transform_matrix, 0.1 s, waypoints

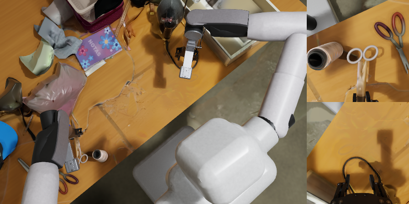R 388 -262 135, 0 0 -100, 78 63 0, 46. L 426 291 83, 0 0 -100, 37 93 0, 21. Camera 103 146 1241, 20 -16 -97, -63 -78 0
right matrix: -0.630 0.777 0.002 0.388 0.777 0.630 0.004 -0.262 0.002 0.004 -1.000 0.135; gripper: 0.046
left matrix: -0.930 0.368 -0.002 0.426 0.368 0.930 0.000 0.291 0.002 -0.001 -1.000 0.083; gripper: 0.021

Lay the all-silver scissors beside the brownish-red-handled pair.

right matrix: -0.621 0.783 0.002 0.388 0.783 0.621 0.006 -0.262 0.004 0.005 -1.000 0.136
left matrix: -0.978 0.209 -0.002 0.409 0.209 0.978 -0.001 0.320 0.002 -0.002 -1.000 0.081; gripper: 0.000
